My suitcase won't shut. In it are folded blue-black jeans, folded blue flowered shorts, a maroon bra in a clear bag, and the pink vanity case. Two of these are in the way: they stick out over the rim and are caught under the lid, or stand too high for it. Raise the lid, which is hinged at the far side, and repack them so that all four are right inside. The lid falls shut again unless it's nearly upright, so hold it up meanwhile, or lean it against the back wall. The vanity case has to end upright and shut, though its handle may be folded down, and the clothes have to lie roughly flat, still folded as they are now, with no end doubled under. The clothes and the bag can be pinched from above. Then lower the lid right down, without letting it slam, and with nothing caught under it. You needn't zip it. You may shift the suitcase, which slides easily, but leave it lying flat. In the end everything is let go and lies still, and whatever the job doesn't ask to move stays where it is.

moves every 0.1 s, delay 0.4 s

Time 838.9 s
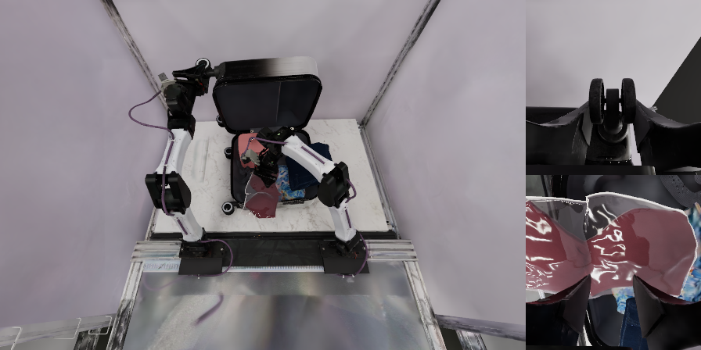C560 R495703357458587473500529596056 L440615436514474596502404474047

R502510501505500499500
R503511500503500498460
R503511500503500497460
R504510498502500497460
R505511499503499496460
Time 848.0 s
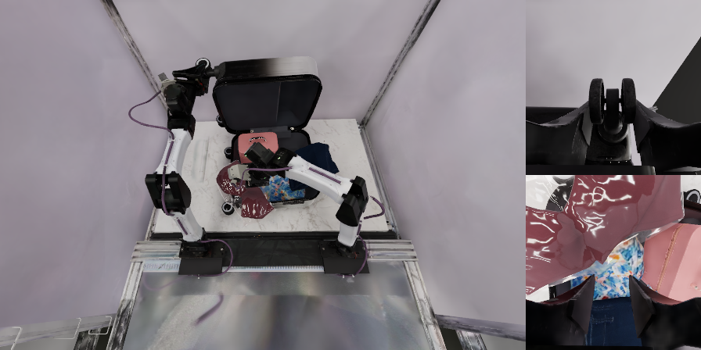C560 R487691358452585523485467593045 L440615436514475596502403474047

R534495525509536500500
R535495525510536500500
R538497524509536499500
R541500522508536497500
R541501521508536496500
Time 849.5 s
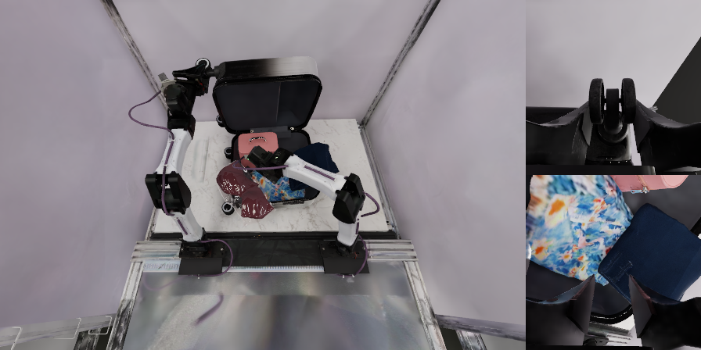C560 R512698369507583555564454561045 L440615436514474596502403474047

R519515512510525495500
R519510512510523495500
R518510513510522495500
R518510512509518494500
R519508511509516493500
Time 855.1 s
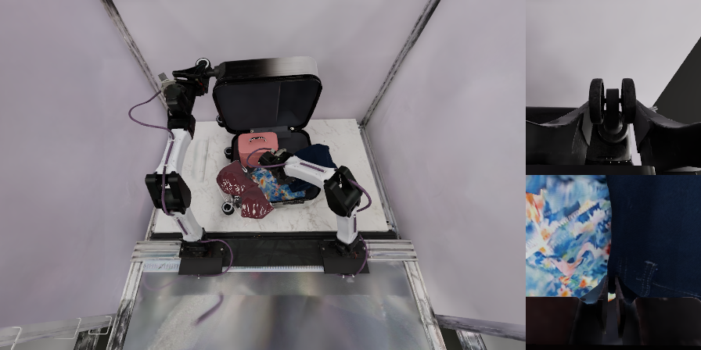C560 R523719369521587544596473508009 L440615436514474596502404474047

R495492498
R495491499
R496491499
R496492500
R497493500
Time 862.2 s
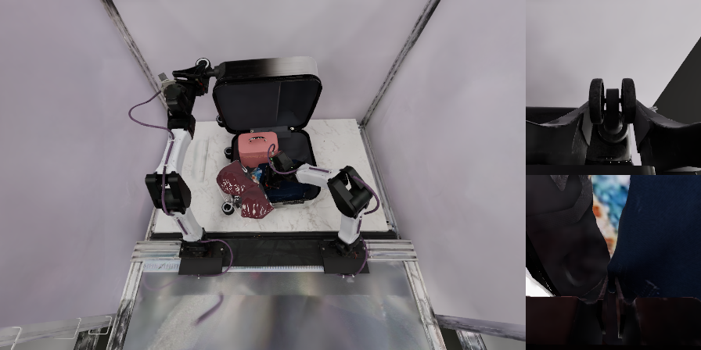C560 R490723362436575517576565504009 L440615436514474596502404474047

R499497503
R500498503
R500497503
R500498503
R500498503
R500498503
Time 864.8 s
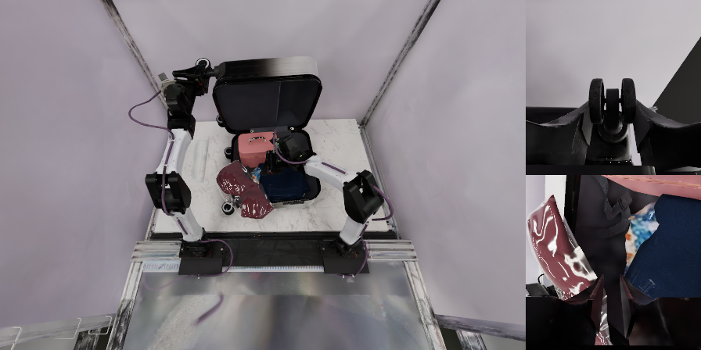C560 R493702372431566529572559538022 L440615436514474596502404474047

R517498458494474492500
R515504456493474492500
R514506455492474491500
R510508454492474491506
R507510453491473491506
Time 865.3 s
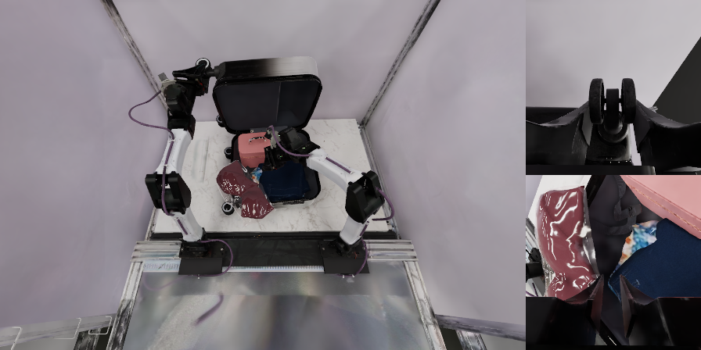C560 R494693374427564524560543567022 L440615436514474596502404474047

R504514451491473490509
R501515447491473490506
R498516445491473490509
R498515445491473490505
R497515447492474489508
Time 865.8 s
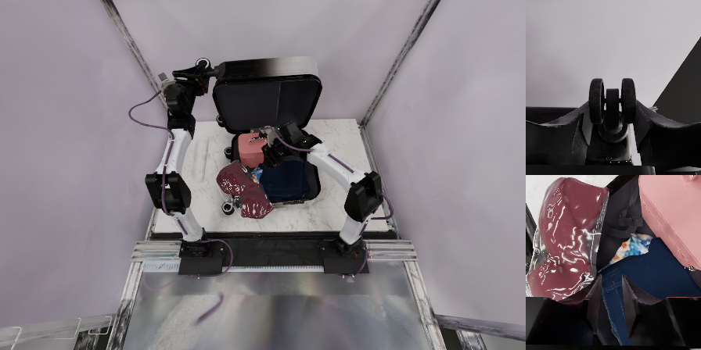C560 R494687374425564518541523588029 L440615436514474596502404474047

R498516448492474489505
R499517447492474488508
R501518448492475487505
R502519451492475487508
R503521452492476486505
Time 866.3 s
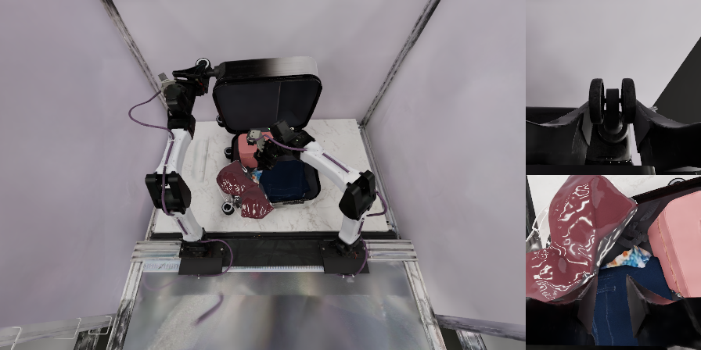C560 R487684369425566510514502599042 L440615436514474596502404474047

R504523455493476486500
R505525456493476485500
R506527457494476484500
R507528459495477484500
R509529460494478484500
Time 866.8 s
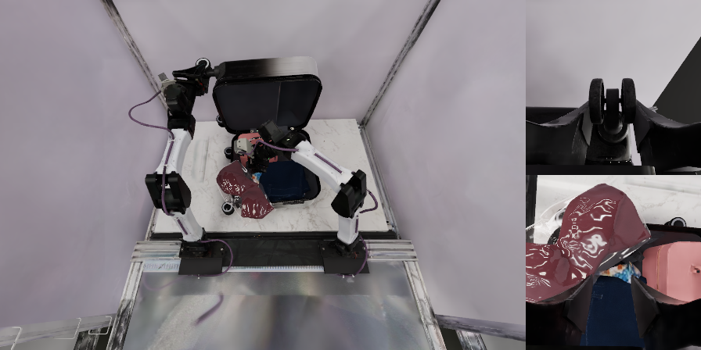C560 R479681366427568501485482597051 L440615436514474596502404474047

R512529461492481484500
R514528462490484484500
R519528463486489484500
R519528462486490484500
R519528462486490485500
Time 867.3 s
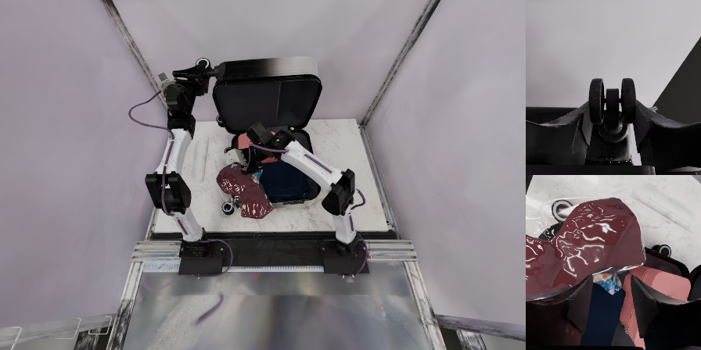C560 R472682364430572496459464584051 L440615436514474596502404474047

R517528462486490485500
R516528462486490485500
R519527463484493485500
R522527463482496485500
R525527463480499485500
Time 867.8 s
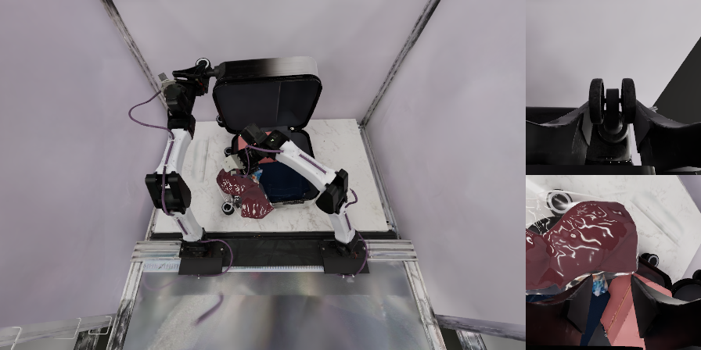C560 R469682364433574495447457573051 L440615436514474596502404474047

R525526463479500485500
R525526463478501486500
R525526463478501486500
R524525464479501487500
R522524466480501487500
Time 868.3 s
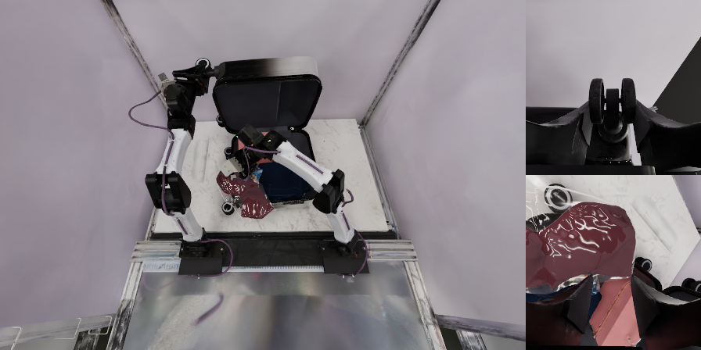C560 R467683364435575495442454567051 L440615436514474596502404474047

R520521471483501489500
R518514478487501491500
R516511485491501492500
R513505491495500494500
R509502495497500496500
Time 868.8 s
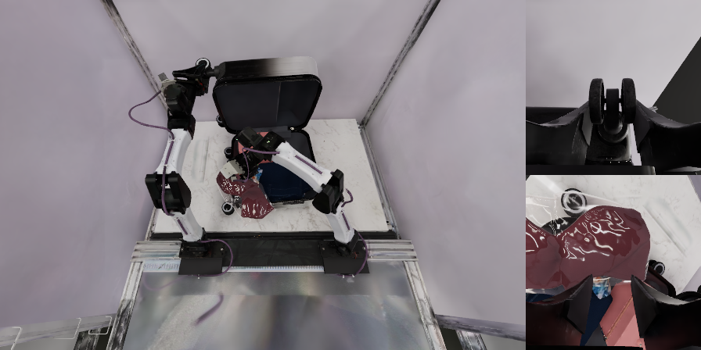C560 R470686359439578487439465571051 L440615436514474596502404474047

R505500498
R502498501
R499497503
R498497504
R497496504
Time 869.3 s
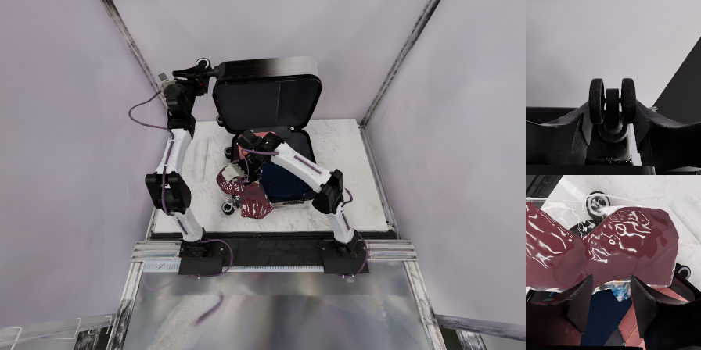C560 R474690354445581480438476575051 L440615436514474596502404474047

R498498504
R498499504
R499500503
R499500502
hold
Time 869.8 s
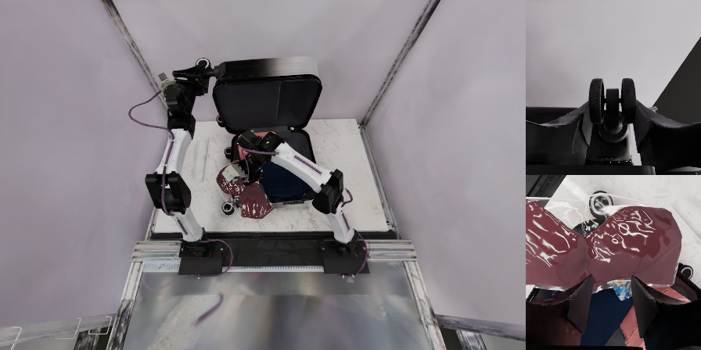C560 R474689354445581480438476575051 L440615436514474596502404474047

hold
hold
R496508499502500499500
R492515497502500498500
R488525495502501496500
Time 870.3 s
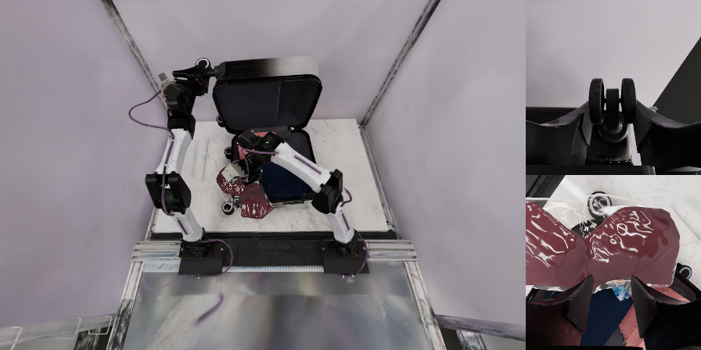C560 R474689354445581480438476574051 L440615436514474596502404474047

R486534492502502494500
R489535493502502494500
R493535497501503495500
R497530502501503497500
R498526504502503499500
R499518503502503499500
R501512502501503498500
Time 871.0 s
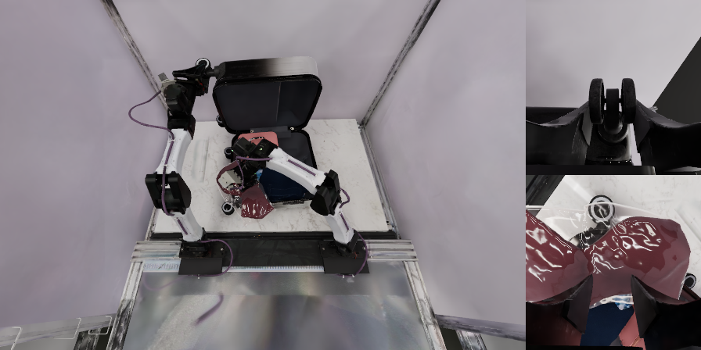C560 R470698351448583480435477573051 L440615436514474596502404474047

R504508500501503497460
R504509500501503497460
R504509500501503497460
R503510500501502498460
R503510500501501498460
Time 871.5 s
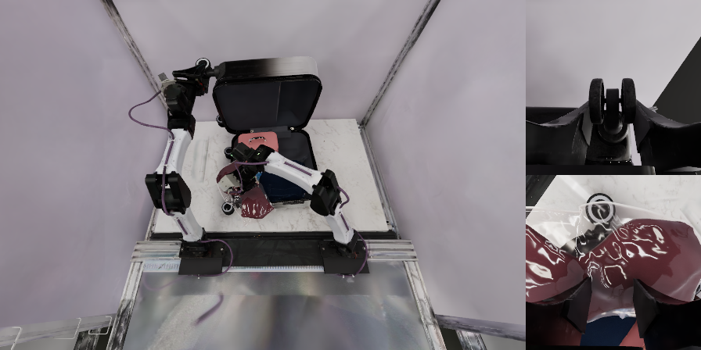C560 R468702352447583481436476573047 L440615436514474596502404474047

R502510500501501498460
R504503501501502498490
R506495502502503499490
R512486506502505500490
R518478509502508500490
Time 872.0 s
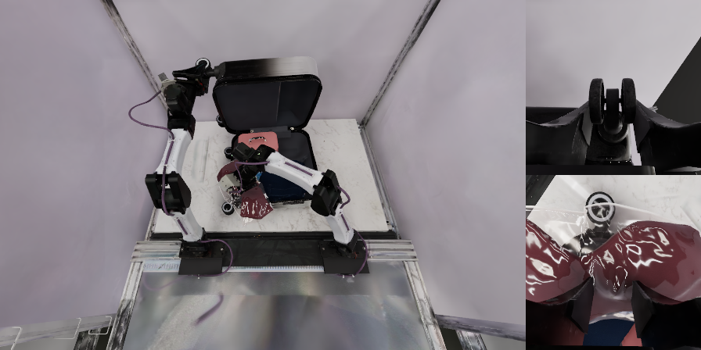C560 R469702352447583482437476574045 L440615436514474596502404474047

R519479509502508500490
R520478509502509499490
R520477509502509500490
R519477507502508500490
R518476506502507501490
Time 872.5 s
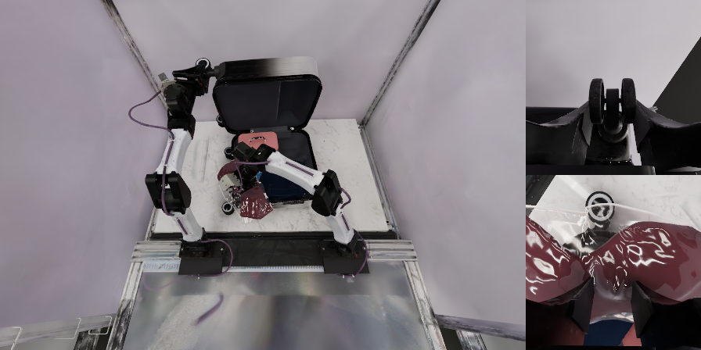C560 R470701353447583483439477575044 L440615436514474596502404474047

R517478505502507501490
R515480503502506501490
R513482502502505500490
R512484501502504500490
R511486501502504500490
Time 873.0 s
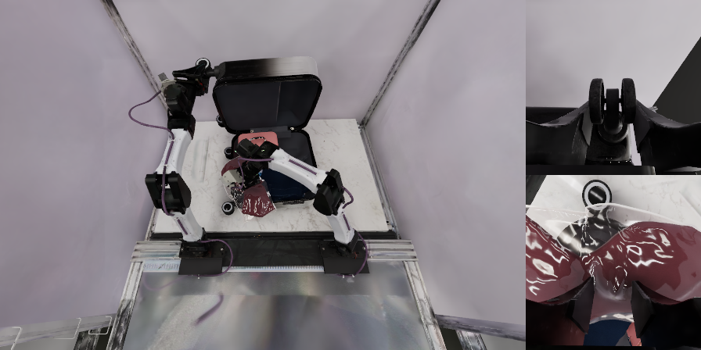C560 R473699355447584485442477579044 L440615436514474596502404474047

R510486501502504500490
R509487501502503501490
R507491501
R504497500
R501503501
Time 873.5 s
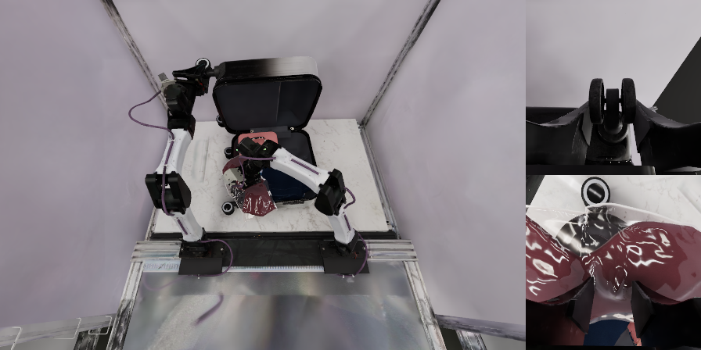C560 R475697356447584487444477580044 L440615436514474596502404474047

R499506500
R499506500
R498506500
R498506500
R498505500
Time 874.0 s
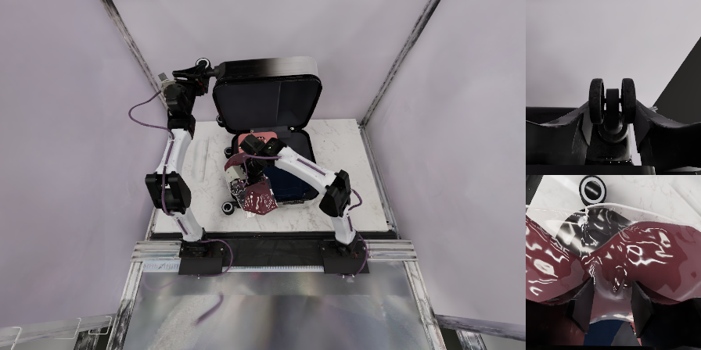C560 R477693356445583490446474580044 L440615436514474596502404474047

R498505500
R498505500
R498505500
R507503502498507500490
R515501503498515501490
R524496506498522502490
R527479510501527506490
R525463515504529510490
R523460516506531512490
R520467515505531510490
R518477514504530508490
R514481514504530506490
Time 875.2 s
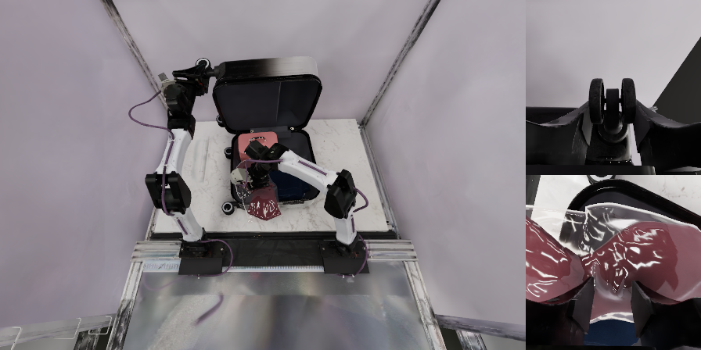C560 R486699355449586495464484592044 L440615436514474596502404474047

R514483515504531505490
R515481515505532505490
R515480514506532506490
R516480513506532506490
R515479513506532506490
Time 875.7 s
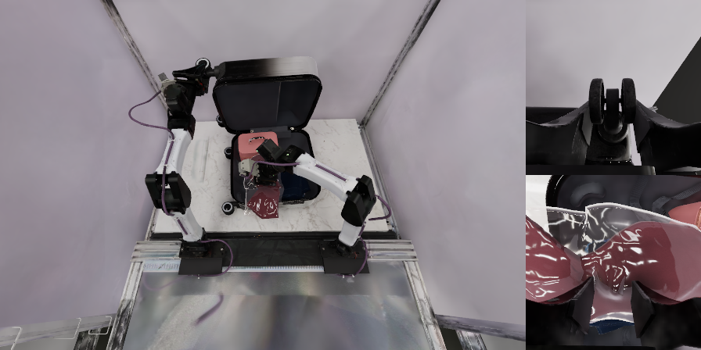C560 R495696358449585514497482598044 L440615436514474596502404474047

R515481514506533505490
R515482514506533505490
R515485513506533505490
R515485512506532505490
R513485511506532505490
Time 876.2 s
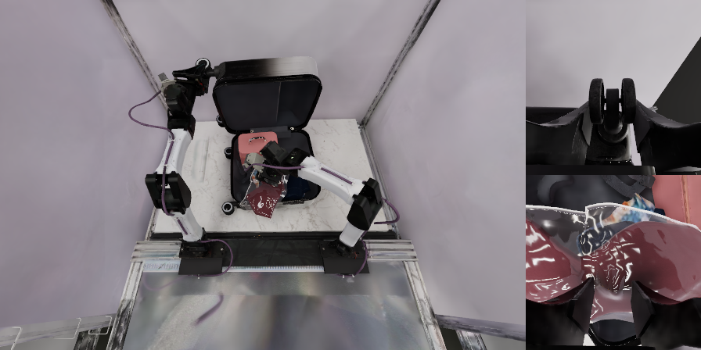C560 R501695361458585531531481593044 L440615436514474596502404474047

R512485510506532505490
R512487509506532504490
R512489509505532503490
R511490509505532502490
R509492511505532502490
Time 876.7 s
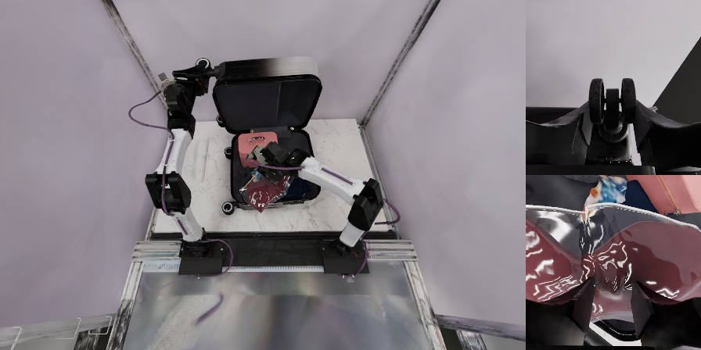C560 R506696364471584545562481576044 L440615436514474596502404474047

R507494511505532502490
R508495510505532501490
R508497509505530501490
R509498509505527500490
R508508508505522500490
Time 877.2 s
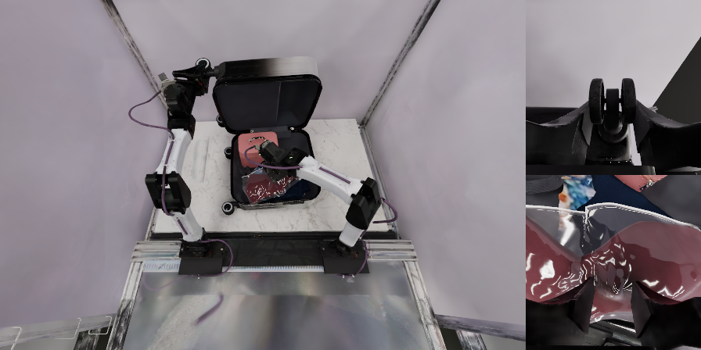C560 R510696366488584553585481549044 L440615436514474596502404474047

R507514509506517499490
R506517509506513499490
R505519508506509499490
R502517509506506499490
R500512510507504500490
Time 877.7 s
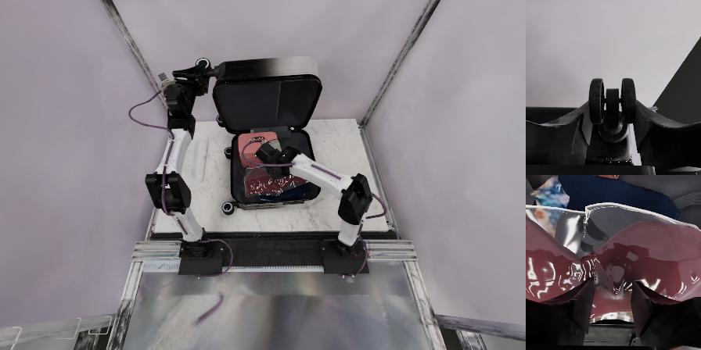C560 R512701368503584554596482523044 L440615436514474596502404474047

R499505511507503500490
R500504511507503500490
R500503510506503499490
R500505508506502499490
R501505508506502498490
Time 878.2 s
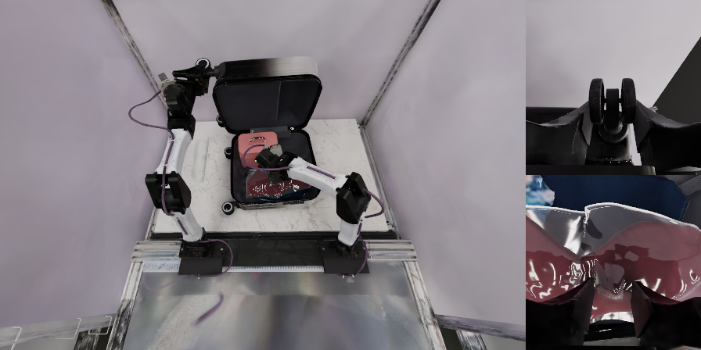C560 R514709367506585553597482518044 L440615436514474596502404474047

R502506508506502498490
R502503508506502498514
R501500509506502499511
R501497508506502498511
R502498507505502498500
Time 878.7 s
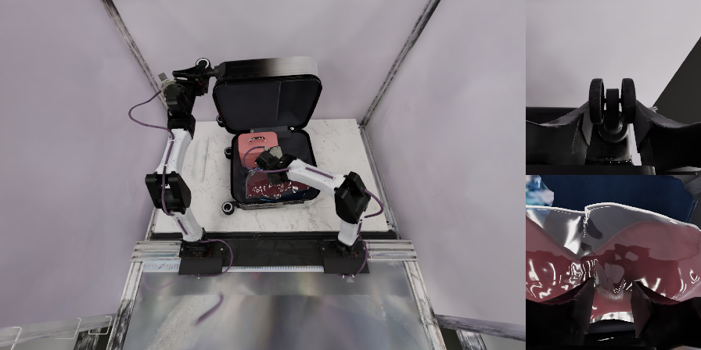C560 R513712367506584553597482518044 L440615436514474596502404474047

R502498506505502498500
R503498506504502498500
R503498505504502498500
R503499503503501498500
R502500502
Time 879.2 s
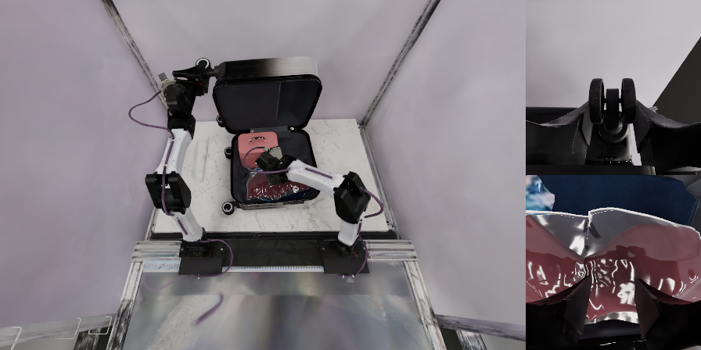C560 R513712368505583555597483517055 L440615436514474596502404474047

hold
hold
hold
hold
R499491497
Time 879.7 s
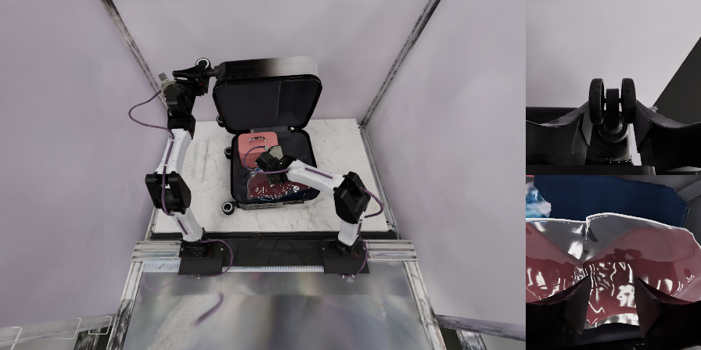C560 R514712370508581558597480514055 L440615436514474596502404474047

R499480495
R500465492
R500449491
R513443490
R528443489
R544452488
R550455490
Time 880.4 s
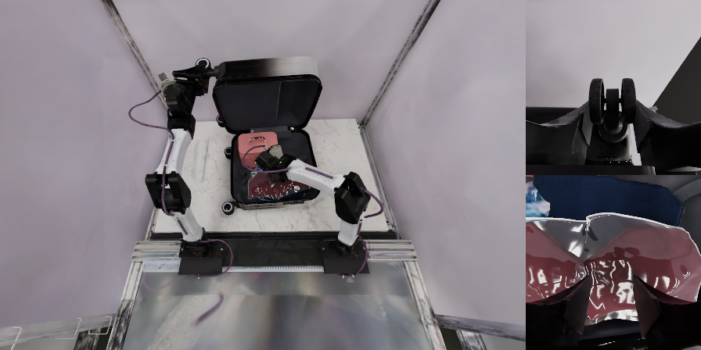C560 R513707369508581558597480515055 L440615436514474596502404474047

R551461494
R550470492
R548478489496496499500
R545481489495496499500
R545481488496494502507
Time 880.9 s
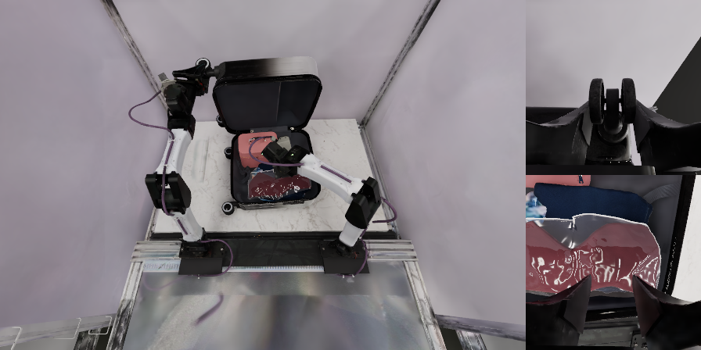C560 R525691369509579560597480511055 L440615436514474596502404474047

R545480488497492505507
R543481487498491507505
R541480488500489509510
R537482490501487510509
R534485491501486510507
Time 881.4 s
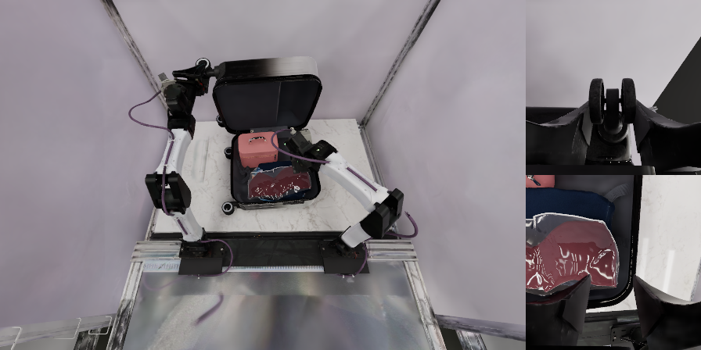C560 R543685368511580559597479510061 L440615436514474596502404474047

R529485494502485511510
R523485495503485511509
R516486496504485510507
R510487497504485509500
R505488498504486508500
